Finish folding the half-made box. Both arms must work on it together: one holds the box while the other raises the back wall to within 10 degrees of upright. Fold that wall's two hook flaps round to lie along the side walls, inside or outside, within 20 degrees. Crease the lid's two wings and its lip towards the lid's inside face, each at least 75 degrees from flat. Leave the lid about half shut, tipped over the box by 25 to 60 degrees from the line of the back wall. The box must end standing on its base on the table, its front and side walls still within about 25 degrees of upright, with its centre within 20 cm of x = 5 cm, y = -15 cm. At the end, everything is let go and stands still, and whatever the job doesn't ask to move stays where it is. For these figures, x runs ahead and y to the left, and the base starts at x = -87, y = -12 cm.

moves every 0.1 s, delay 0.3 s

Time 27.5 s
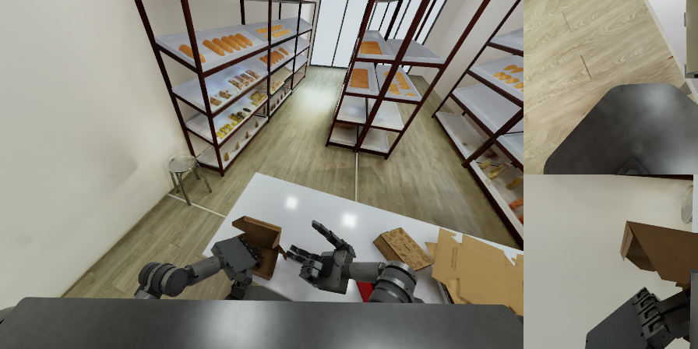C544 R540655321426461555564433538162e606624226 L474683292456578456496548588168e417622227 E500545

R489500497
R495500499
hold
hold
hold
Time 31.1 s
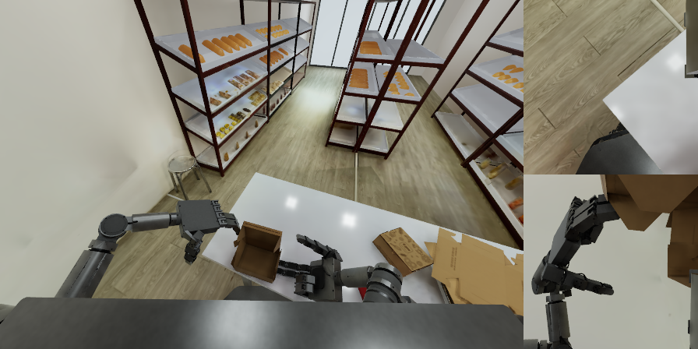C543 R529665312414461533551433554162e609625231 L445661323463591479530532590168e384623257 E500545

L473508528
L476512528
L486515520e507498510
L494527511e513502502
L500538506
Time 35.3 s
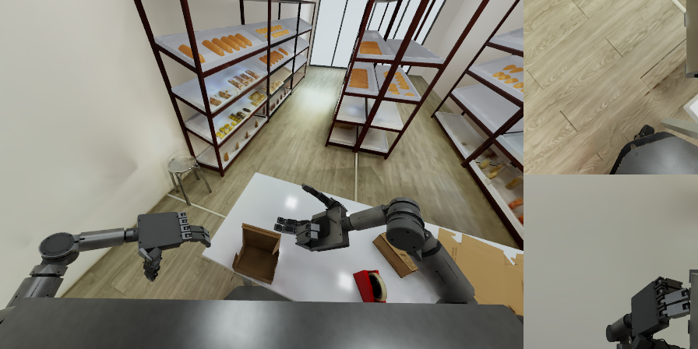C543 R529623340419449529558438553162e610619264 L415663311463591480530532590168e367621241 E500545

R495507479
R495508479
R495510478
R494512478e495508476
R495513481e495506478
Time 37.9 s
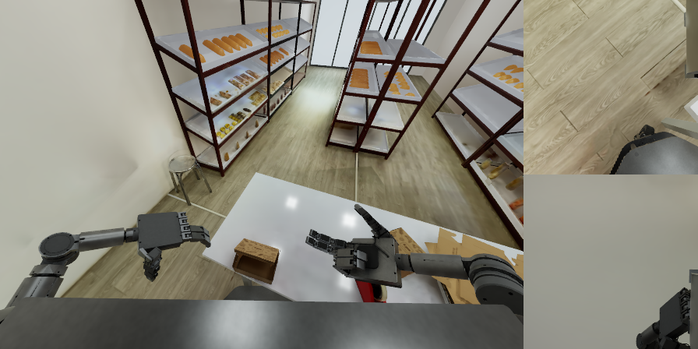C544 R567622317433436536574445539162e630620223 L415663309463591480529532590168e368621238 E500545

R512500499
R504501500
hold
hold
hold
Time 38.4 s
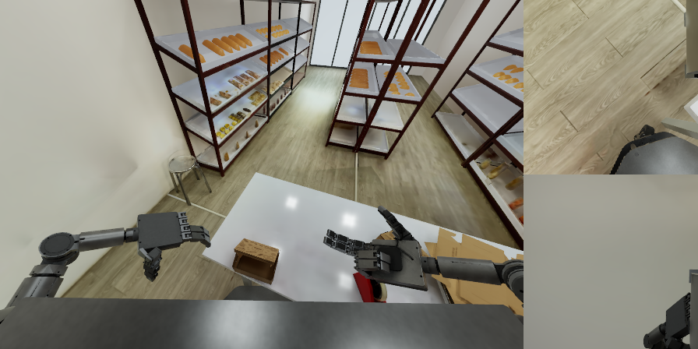C543 R581623318435433536575446538162e636618221 L415663312463591480530532590168e367621241 E500545

hold
hold
hold
hold
hold
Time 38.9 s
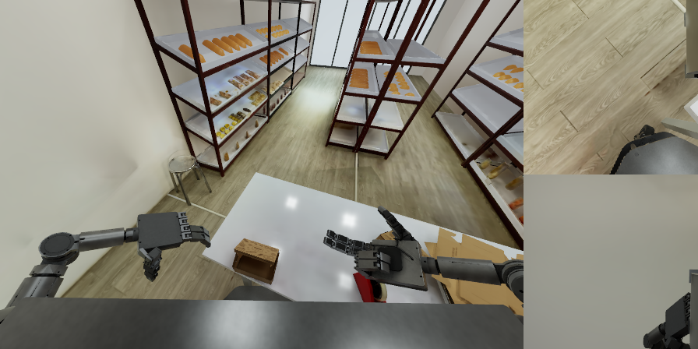C543 R581623318435433536575446538162e636618221 L415663312463591480530532590168e367621241 E500545

hold
hold
hold
hold
hold
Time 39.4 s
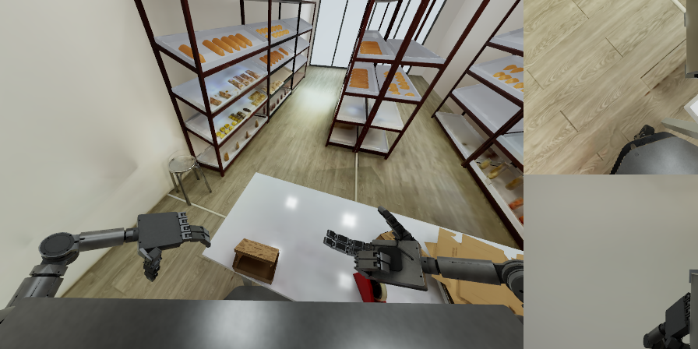C543 R581623318435433536575446538162e636618221 L415663312463591480530532590168e367621241 E500545

done
